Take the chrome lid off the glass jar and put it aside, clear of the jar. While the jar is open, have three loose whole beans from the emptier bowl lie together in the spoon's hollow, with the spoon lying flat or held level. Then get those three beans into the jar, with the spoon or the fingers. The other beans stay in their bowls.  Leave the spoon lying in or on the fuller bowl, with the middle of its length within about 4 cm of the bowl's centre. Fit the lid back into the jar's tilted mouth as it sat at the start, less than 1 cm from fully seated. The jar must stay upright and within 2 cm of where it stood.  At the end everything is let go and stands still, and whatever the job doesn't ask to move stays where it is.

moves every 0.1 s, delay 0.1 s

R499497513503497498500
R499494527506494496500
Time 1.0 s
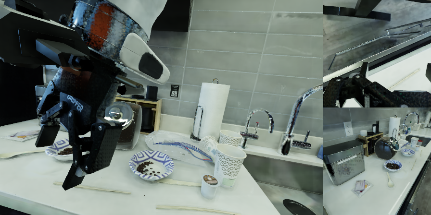C511 R459537290466594494417473549088e402425218

R498491541510491493500
R497487551513489492500
R497485554514489492500
R498484554514488492500
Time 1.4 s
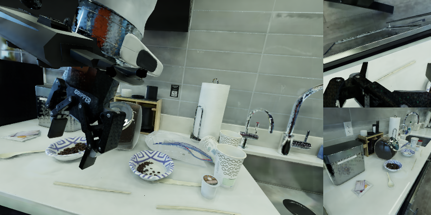C511 R459536299472596499412475541088e402425219

R498484553514488493500
R499484553514488493500
R499485553514488493500
R499486554514488492500
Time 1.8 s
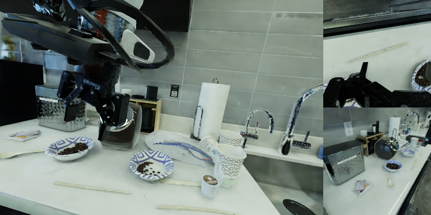C511 R458532313479597508407478528088e402425219

R499487554513488493500
R499488555513488493500
R500488556513488493500
R500489556513488493500
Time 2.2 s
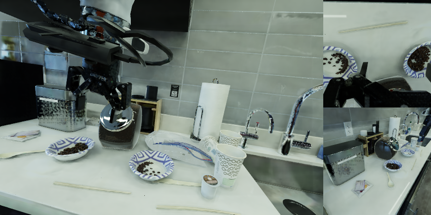C511 R457528327485597518403483514088e403425221

R500489556513488492500
R500488556513488492500
R500488554512489493500
R501491542509491495500
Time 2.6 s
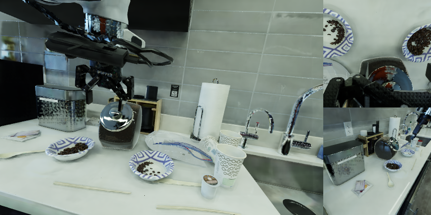C511 R456525342490595528401490502088e405425225

R501492537508492496500
R502493533508493496500
R502493531508494496500
R501494528507494496500
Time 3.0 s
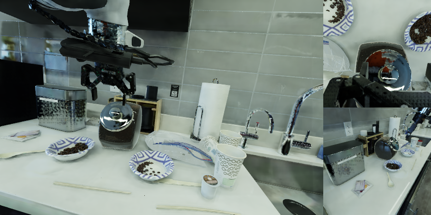C511 R456523350492594534400494494088e406425229

R500494525506495497500
R500495522505496497500
R501495521505496498500
R501495520505496498500
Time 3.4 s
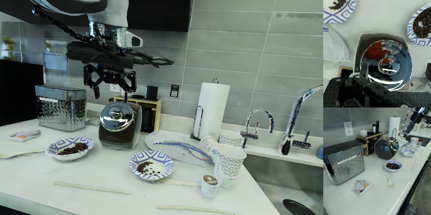C511 R456522355494592538401497490088e406425231

R501495519505496498500
R501496518504497498500
R501497515503498499500
R501497513503498499500
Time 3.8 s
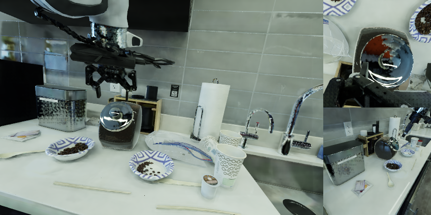C511 R456521358494592540401499488088e407425233

R501497511503498499500
R501497510503499499500
R501497509
R500498509
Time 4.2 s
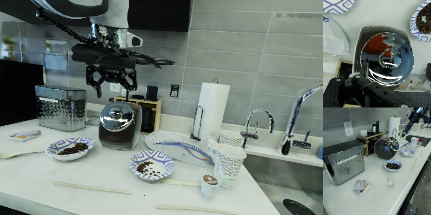C511 R456521359494591540401499487088e407425233

R500498508
R500499506
R500500503
hold
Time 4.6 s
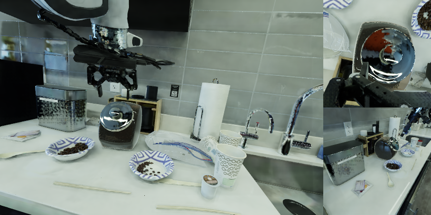C511 R456521361494591542401500487088e407425234

hold
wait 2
R499508503500505500500
R497517506500510500500
R495525509499515501492
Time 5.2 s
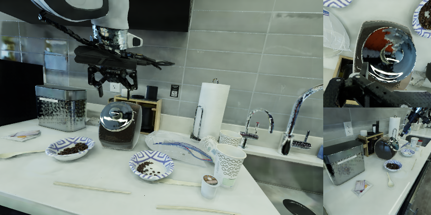C511 R456521362495590543401501488088e407425235

R494530508499517501492
R495529506499516501494
R498521501499512500500
R500516499498508499492
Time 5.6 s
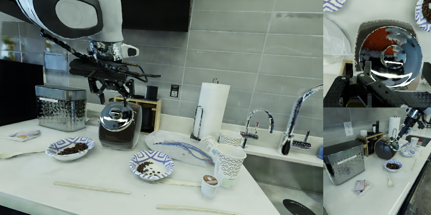C511 R454528366500590543400499501080e407426240

R501513498498505499492
R501511498498503499494
R501512498499503499500
R501511499499503499500
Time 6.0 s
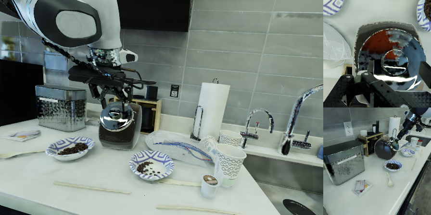C511 R454532367501590543400499504072e408426243

R500511500
R499511500
R499509500
R499506499
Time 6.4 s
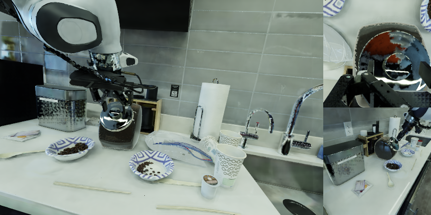C511 R455535368502590543400500504072e408427245

R498504499
R498502498
R498501498
R498501498499502501460
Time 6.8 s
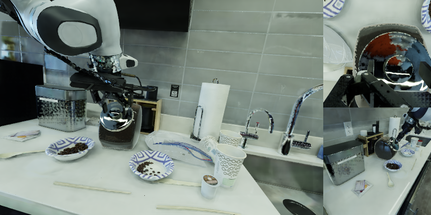C511 R455536368502590542400500505072e409427246

R498501498499501500460
R499501498499500500460
R500501497499500500460
R500501497499500499460
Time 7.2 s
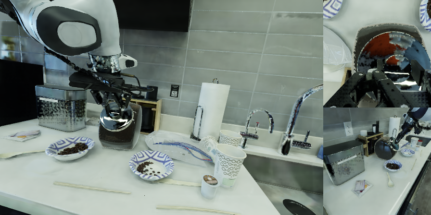C511 R454536368502590543400499506045e409427246

R501501497499500499460
R501501497500500499460
R501501497500500500460
R501501497
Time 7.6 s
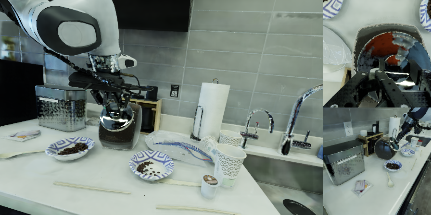C511 R454536368503591542400500506042e408427246

R501501497
R501501497
R501501497
R501501497
R501501497
R501501497
R501501497
R501501498
R501501498
R501501498
R501501498
R501501498
R501501498
R500498495
R500494492
R500491489
R499488487
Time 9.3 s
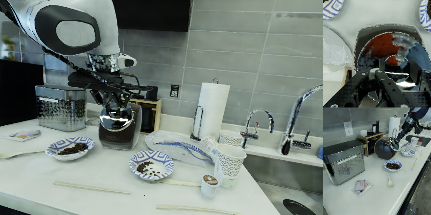C511 R454535367503590543400500507042e408427245

R492483481498499500490
R486479475496499500490
R472482478493499500490
R459487484491499500490
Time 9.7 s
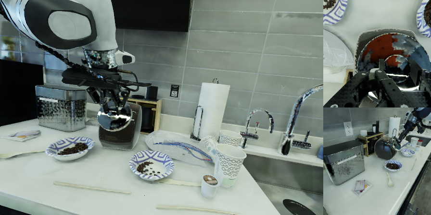C511 R453534362503591541400501506042e407426240

R450491492490499500490
R460492499492499500490
R462493501492499500490
R462494501491499500490
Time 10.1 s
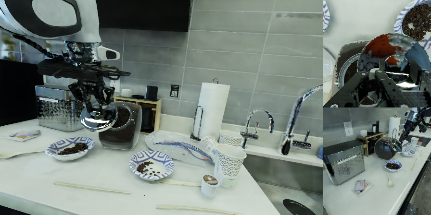C511 R440534358502595532400500504042e404425235

R456494500490499499490
R464491504493500499490
R462490506493500499490
R460491506492500499490
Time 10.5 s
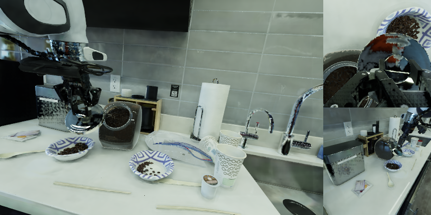C511 R429536355501597524400500503042e402425235

R454492505490499499490
R463491507492499499490
R461492509492499499490
R460495509491500499490
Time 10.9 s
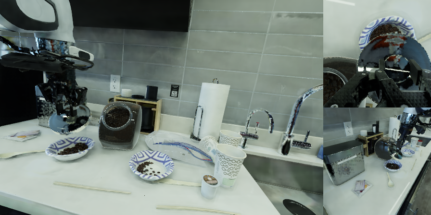C511 R418537353501599515400500501042e401425235

R455498509489500499490
R463497511492500499490
R461499512491499499490
R459500511491499499490
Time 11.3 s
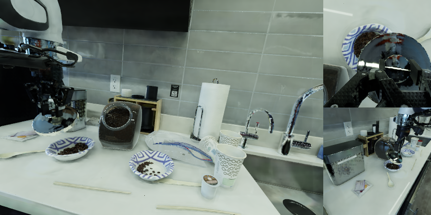C511 R407539351500600506400500501042e400425238

R454502510489499499490
R462499512492500499490
R460501512491499498490
R459502511490499498490
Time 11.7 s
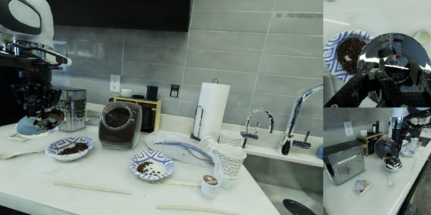C511 R396541350500600498400500499042e400426242

R453504510489499498490
R461502512492500498490
R459504512492500498490
R458505511491499498490
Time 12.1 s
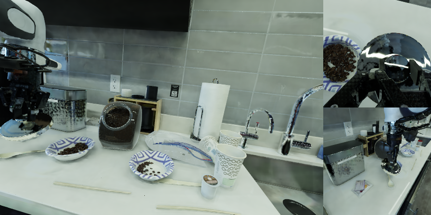C511 R385545349501599489400501498042e399427249

R453507509489499498490
R461504511491499499490
R459505511491499498490
R457507511490499498490
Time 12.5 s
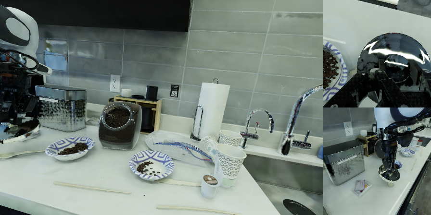C511 R375549347502598480400501496042e398430256

R452508510489499498490
R459505511492500498490
R458507511492500498490
R457507510491499498490
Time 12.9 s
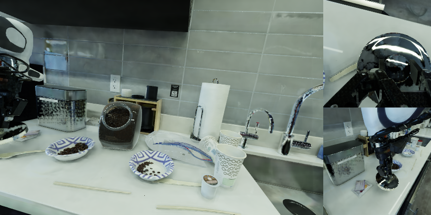C511 R364553346502596471400501495042e396433264

R453508509490499498490
R454512509490499498490
R459515510491499498490
R466515510492500498490
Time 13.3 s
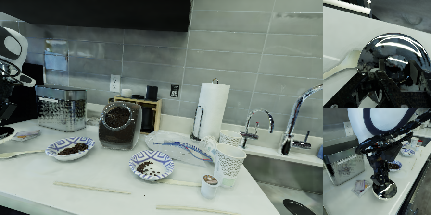C511 R354557345503593463400501493042e394438272

R475509511494500498490
R482507512497500498490
R487505512
R489505511
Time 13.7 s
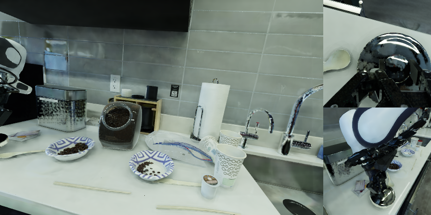C511 R349563345504590458400500492042e392443279

R490504510
R489504510
R489502511
R489503512
